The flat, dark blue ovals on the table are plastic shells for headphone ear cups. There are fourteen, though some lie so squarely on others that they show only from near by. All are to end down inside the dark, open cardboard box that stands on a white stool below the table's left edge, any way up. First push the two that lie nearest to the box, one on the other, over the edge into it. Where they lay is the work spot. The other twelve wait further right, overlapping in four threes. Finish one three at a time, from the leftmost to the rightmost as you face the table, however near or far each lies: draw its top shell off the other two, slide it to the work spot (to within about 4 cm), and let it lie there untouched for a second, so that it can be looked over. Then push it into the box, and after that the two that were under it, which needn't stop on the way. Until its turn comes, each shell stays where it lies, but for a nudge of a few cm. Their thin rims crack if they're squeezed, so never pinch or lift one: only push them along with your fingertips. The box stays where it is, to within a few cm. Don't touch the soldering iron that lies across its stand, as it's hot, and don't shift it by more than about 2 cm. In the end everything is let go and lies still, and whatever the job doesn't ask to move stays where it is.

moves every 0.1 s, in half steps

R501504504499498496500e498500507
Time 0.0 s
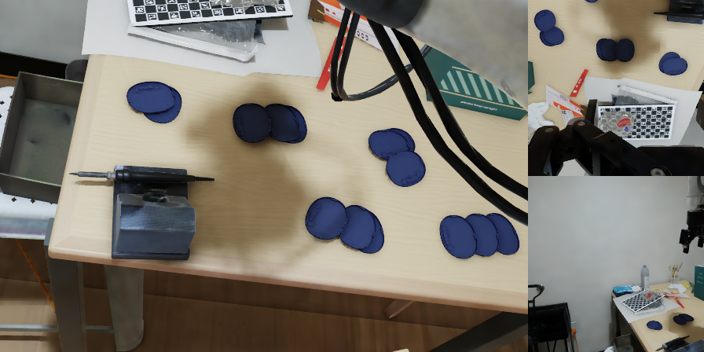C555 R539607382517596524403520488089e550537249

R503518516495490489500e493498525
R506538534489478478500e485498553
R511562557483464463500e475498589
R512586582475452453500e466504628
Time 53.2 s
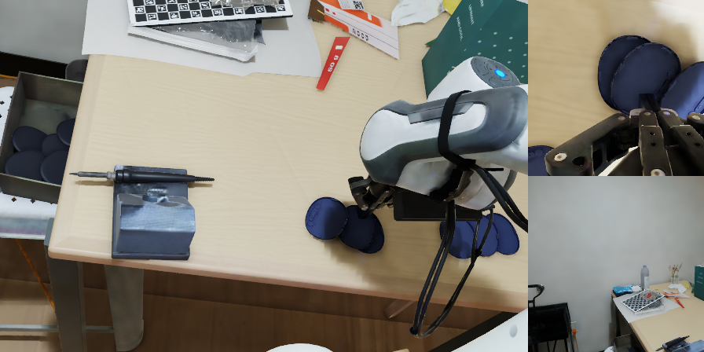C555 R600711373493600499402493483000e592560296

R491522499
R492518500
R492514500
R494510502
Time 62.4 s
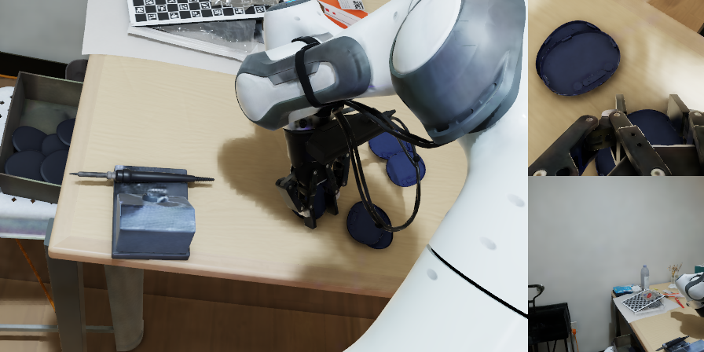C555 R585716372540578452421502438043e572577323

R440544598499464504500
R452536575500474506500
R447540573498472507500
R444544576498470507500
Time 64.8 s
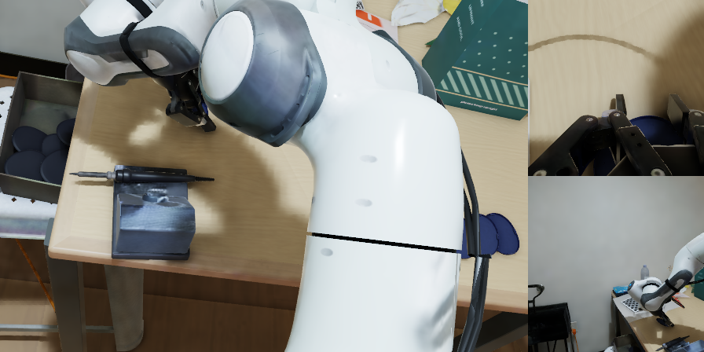C555 R538716414567574489482501402043e541598335

R422532524498478507500
R435528520495480506500
R445530517495484506500
R450530515495486506500
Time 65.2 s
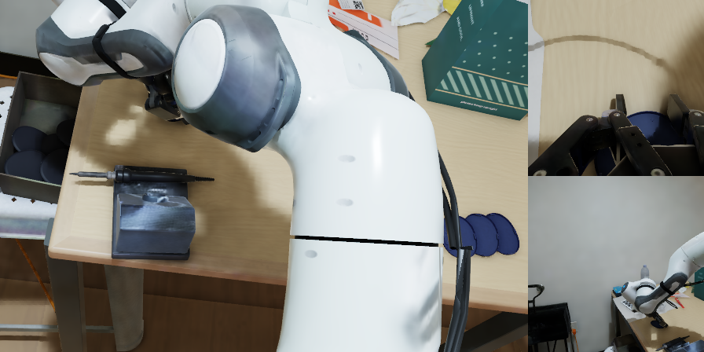C555 R530716416567574494490501401043e536600335

R455526511495488506500
R461522508497488505500
R476502505497490505500
R490482503495492506500
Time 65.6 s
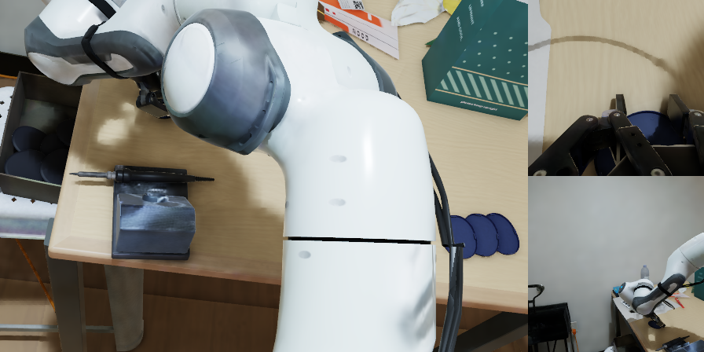C555 R526716417567574496492501400043e534601335

R505482503495492506500
R515486502497494505500
R518494499497494505500
R515502493497492503500
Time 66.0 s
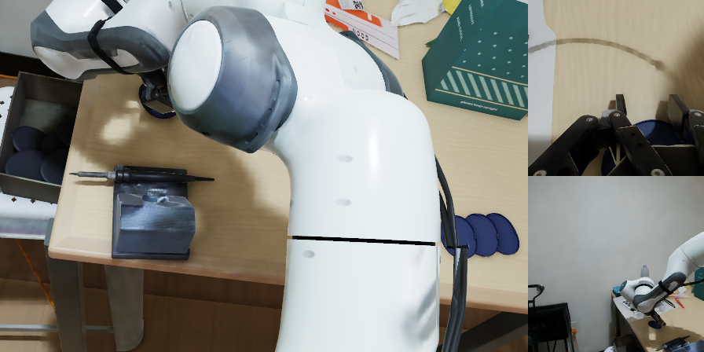C555 R529715418567574495491502400043e535600335

R506512492495492504500
R500520492497490503500
R496528493497490505500
R494530495497490505500
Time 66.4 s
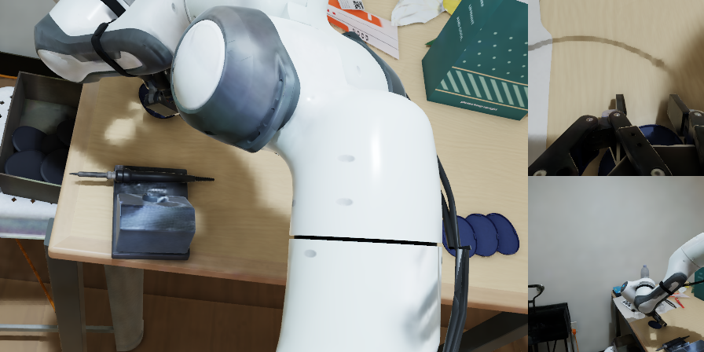C555 R529716417567574495491501400043e536600335

R497526497497492505500
R498524499497492505500
R498524499497492505500
R498524499497492505500
R500500500500500500500
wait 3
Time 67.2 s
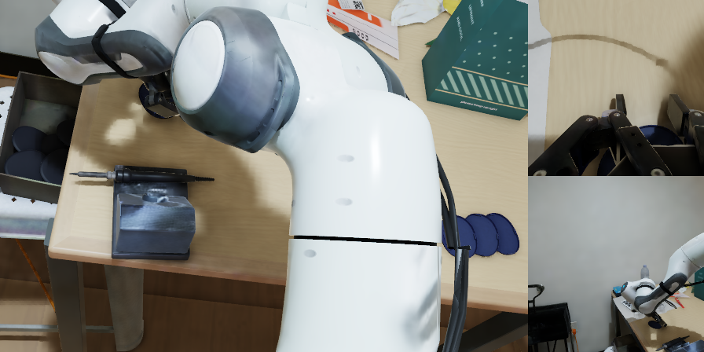C555 R530716417567574495492501400043e536601335

hold
hold
R496500499
R496500499
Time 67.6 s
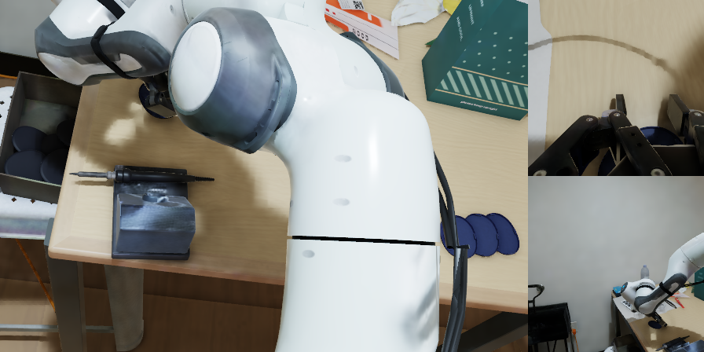C555 R530716417568573495492501400043e536601335

R496500499
R496500499
R496500499
R496500499
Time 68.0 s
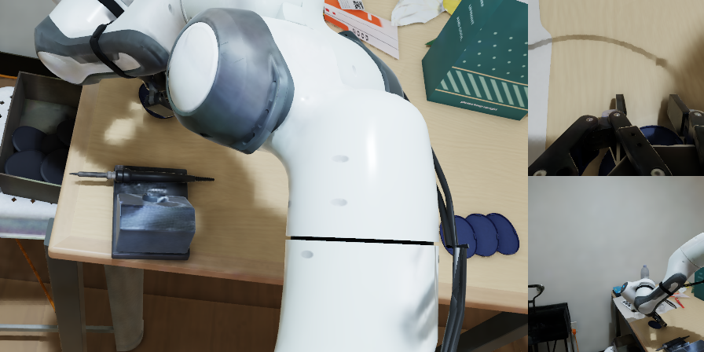C555 R530716417567574495491501400043e535601335

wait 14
R501504498
R501504498
R501504498
hold
R493508498499502502500
R487514500497504505500
R473516500498508507500
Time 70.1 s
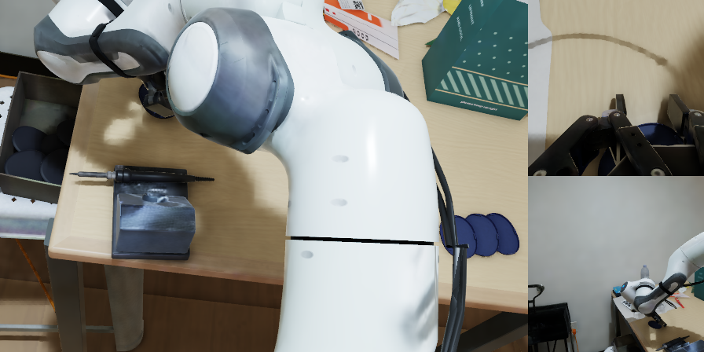C555 R529716417567574495491500400043e535601335

R459518502499510509500
R445518506499508509500
R439520512500506508500
R435520520500498506500
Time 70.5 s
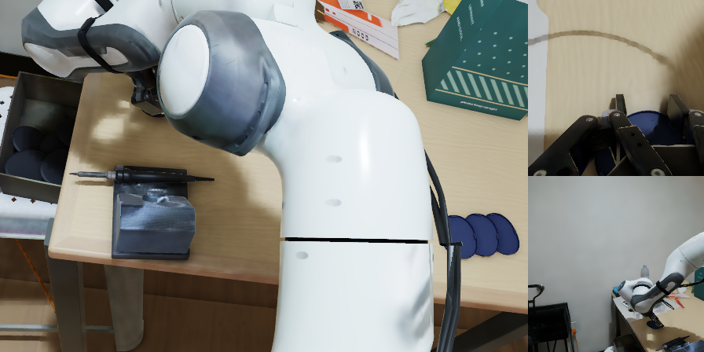C555 R523716417564577494490500400043e533601334

R432520525498490507500
R423524528499480509500
R416522532499474511500
R411526531499470509500
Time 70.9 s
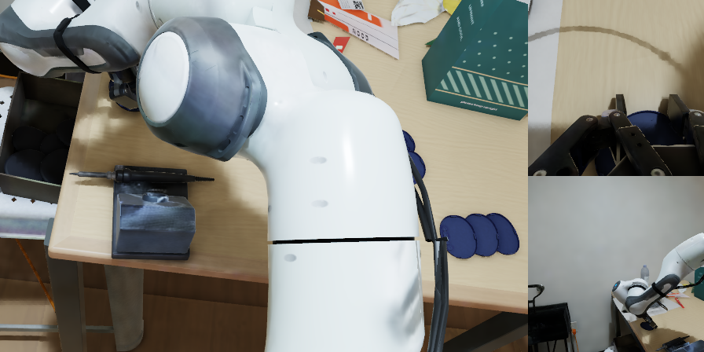C555 R512716419562579499500499400043e529603334

R411526531500468508500
R419530529500468506500
R424532525499470504500
R434536522501474502500
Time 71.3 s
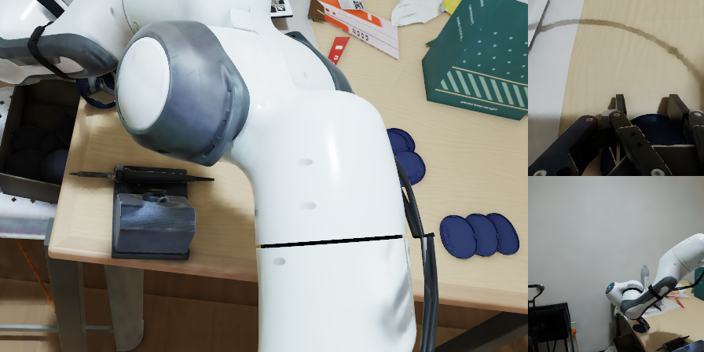C555 R501716421559580509516499401043e525603333

R439538521501476502500
R443532517501480502500
R445528517501478502500e479540498
R447528518501480502500
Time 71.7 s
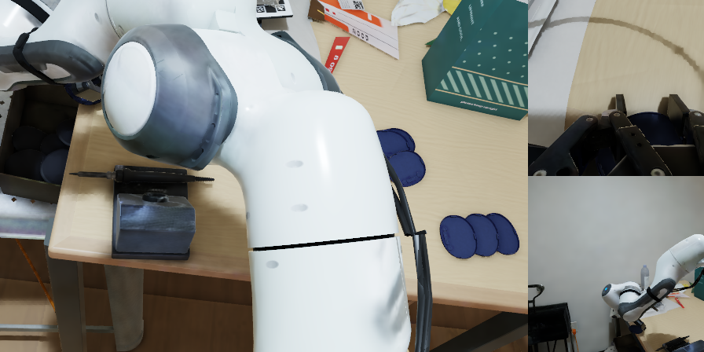C555 R495716422558580515525499403043e522604332

R454526512500484500500
R466528510500488500500
R471528513500490500500
R477528513500492500500
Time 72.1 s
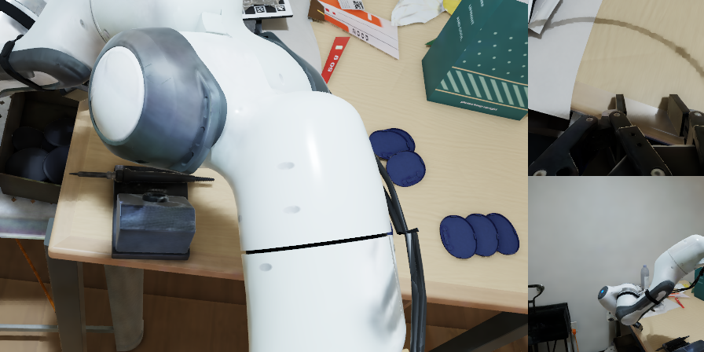C555 R490716421558579519531499405043e520604331

R476526511500492500500
R476526509500494500500
R474526510500494500500
R478526511
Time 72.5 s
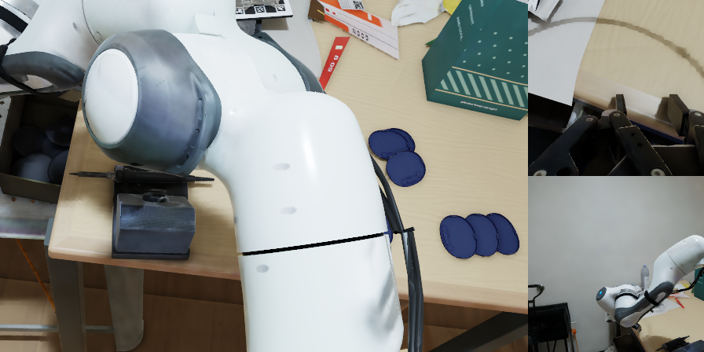C555 R487716421558579520535499406043e519604331

R485526511
R490524514
R491522513
R493520512
R500500500500500500500
hold
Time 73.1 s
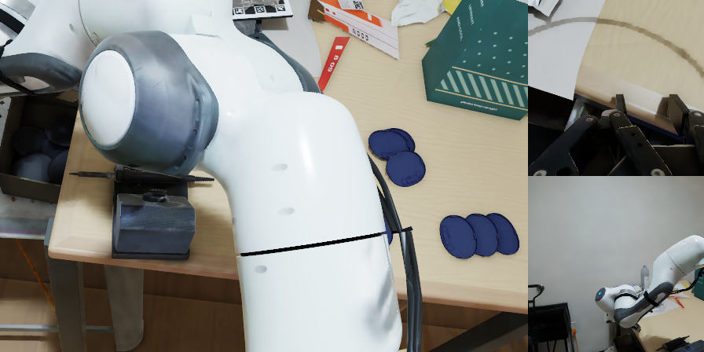C555 R486716421558579521536499407043e519604331

hold
hold
R505500503
R505500503
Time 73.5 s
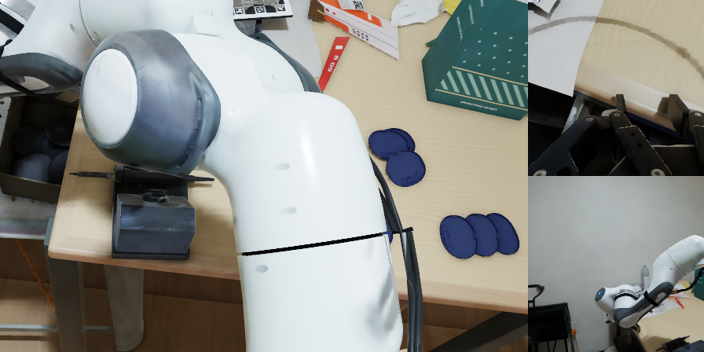C555 R486716420557579521536498407043e519604331

R505500503
R505500503
R505500503
R505500503
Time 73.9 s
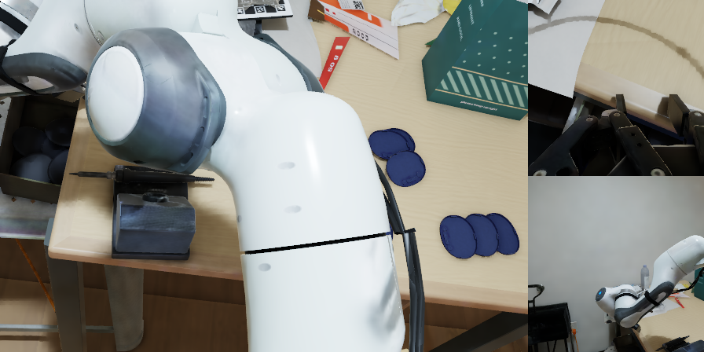C555 R486716421557579521536498407043e520604331

hold
hold
hold
hold
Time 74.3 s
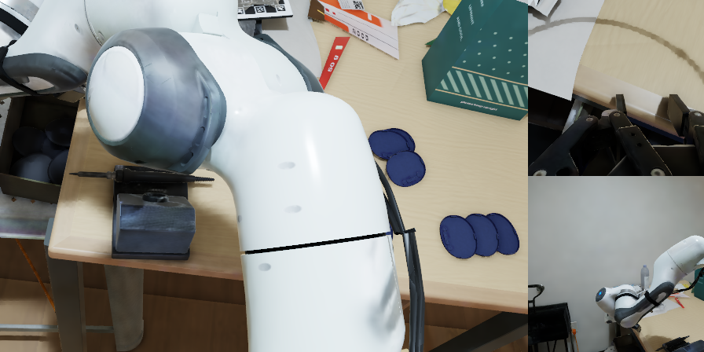C555 R487716420558579521536498407043e520604331

hold
hold
hold
hold
hold
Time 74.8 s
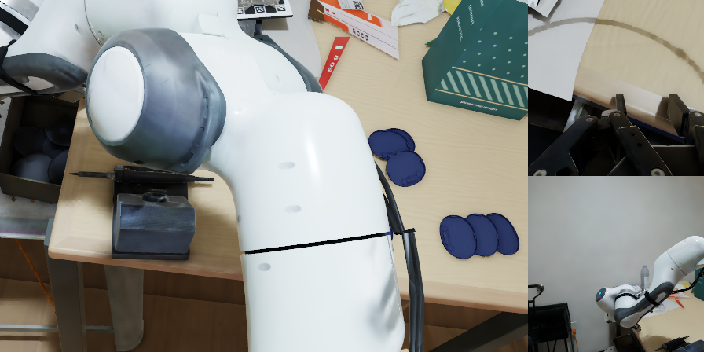C555 R487716421558579521536498407043e520604331

hold
hold
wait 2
R500476500
R502452499
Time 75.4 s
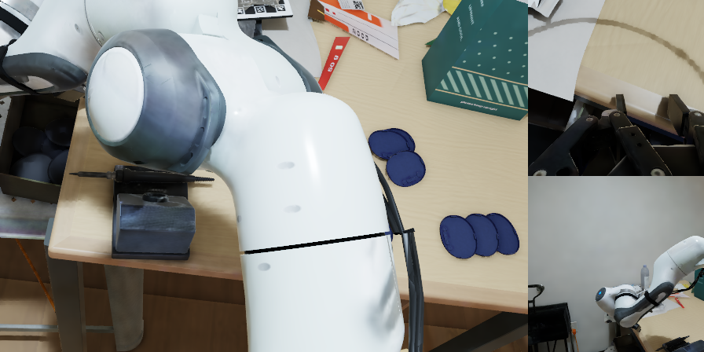C555 R486716421558579521535499406043e520604331

R538426493502504499500
R575406486502510499500
R606418478502514499500
R622438467499518498500
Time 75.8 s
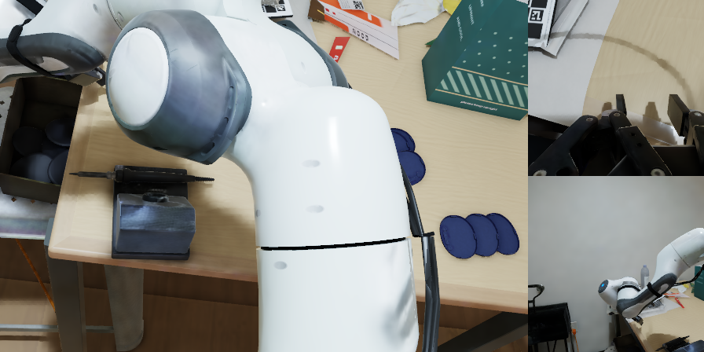C555 R494707423559578520531501405043e524598331

R622458454498518499500
R590476454498514501500
R584480452498514501500
R582480452499514502500
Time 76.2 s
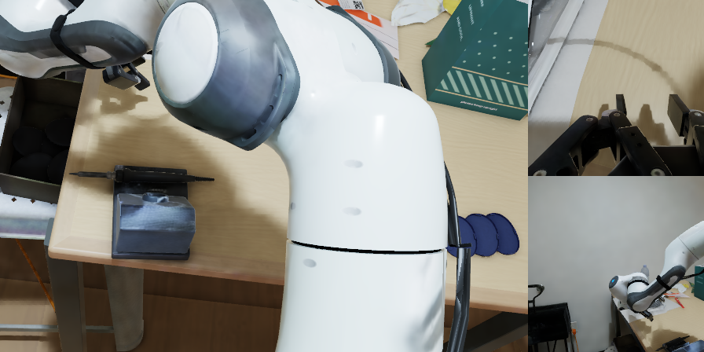C555 R508705421562577514523500403043e532591331

R592478453499516502500
R578478460501512504500
R583480458501514504500
R587480455501514504500
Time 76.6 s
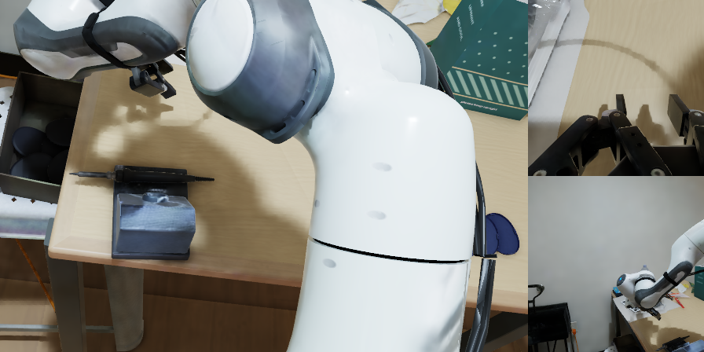C555 R520704418563577510516499401043e537587331

R596480450501516502500
R578482455501514504500
R581482450501514504500
R584482447501516504500
